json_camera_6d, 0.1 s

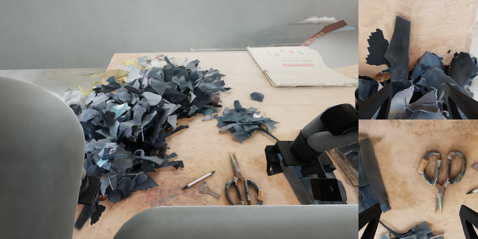R 286 138 471, 0 71 71, -100 0 0, 89. L -301 230 530, -34 61 72, -94 -28 -21, 62. Base. Camera 628, 0 -70 -72
{"right": {"position": [0.286, 0.138, 0.471], "rotation": [0.000, 0.707, -0.707, -1.000, 0.002, 0.002], "gripper": 0.089}, "left": {"position": [-0.301, 0.230, 0.530], "rotation": [-0.075, 0.745, -0.663, -0.937, -0.279, -0.208], "gripper": 0.062}, "base": [0.000, 0.000, 0.000]}

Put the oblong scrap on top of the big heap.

{"right": {"position": [0.286, 0.138, 0.471], "rotation": [-0.001, 0.707, -0.707, -1.000, 0.001, 0.003], "gripper": 0.089}, "left": {"position": [-0.299, 0.234, 0.534], "rotation": [-0.112, 0.740, -0.663, -0.931, -0.312, -0.191], "gripper": 0.064}, "base": [0.000, 0.000, 0.001]}
